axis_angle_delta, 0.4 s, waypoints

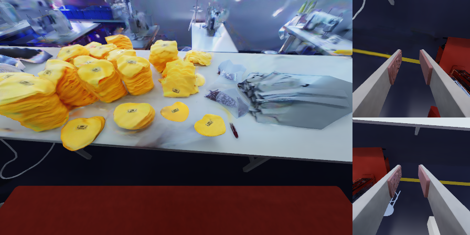R 194 -641 197, 1 0 -100, -1 -100 0, 29. L 235 699 112, 0 0 -100, 10 -100 0, 30. Base. Head 0 51. Camera 113 1 581, 63 0 -78, 0 -100 0

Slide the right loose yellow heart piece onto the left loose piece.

right rotation: -0.39 -0.78 0.49 0.1; gripper: 2.8
left position: 0.0 0.0 0.0; rotation: 0.30 -0.04 -0.95 0.1; gripper: 2.8
base: 0.8 -1.8 1.3
head: 0.0 -0.1
